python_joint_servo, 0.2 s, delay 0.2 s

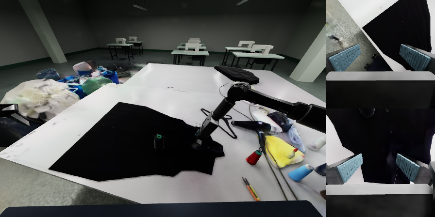R joints 3 45 -89 98 77 -21, 510 -196 134, 12 26 -96, 90 -44 -1, 77. L joints -55 1 -105 76 -126 119, 355 491 392, 29 -2 -96, 61 -77 20, 84. Torso joints 162. Base. Camera 104 -3 667, 81 -1 -59, -2 -100 0
right.servo_j([0.051, 0.777, -1.549, 1.715, 1.341, -0.369])
right.gripper.move(0.077)
left.servo_j([-0.964, 0.026, -1.835, 1.325, -2.196, 2.071])
left.gripper.move(0.084)
torso.move(0.162)
base.move(0.000, 0.000, 0.000)

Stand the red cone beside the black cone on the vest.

right.servo_j([0.058, 0.465, -1.672, 1.739, 1.406, -0.563])
right.gripper.move(0.072)
base.move(0.000, 0.000, 0.001)
